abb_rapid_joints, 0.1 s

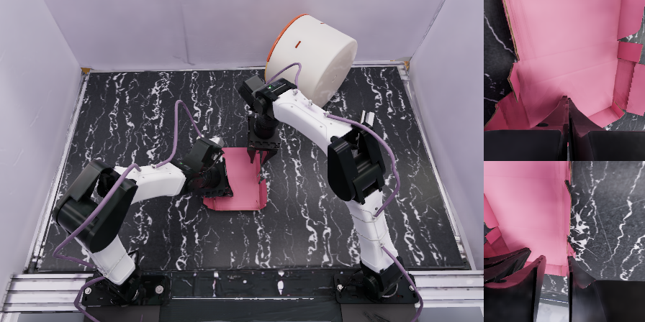R joints 35 128 112 -67 -4 37, 344 -25 79, 8 13 -99, 0 -99 -13, 27. L joints -35 97 46 -5 9 -39, 268 58 18, 38 -45 -81, -7 -88 46, 0. Camera -183 21 946, 51 0 -86, -1 -100 0
T_ROB_R: MoveAbsJ [35.4,127.6,112.4,-66.7,-4.1,37.0], vmax, fine, tool0;
T_ROB_R: g_MoveTo 26.8;
T_ROB_L: MoveAbsJ [-35.1,97.1,46.0,-4.7,8.8,-39.3], vmax, fine, tool0;
T_ROB_L: g_MoveTo 0.0;

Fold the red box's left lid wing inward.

T_ROB_R: MoveAbsJ [34.9,133.5,119.4,-65.8,3.6,34.9], vmax, fine, tool0;
T_ROB_R: g_MoveTo 32.0;
T_ROB_L: MoveAbsJ [-35.1,97.3,46.0,-6.5,7.9,-38.8], vmax, fine, tool0;
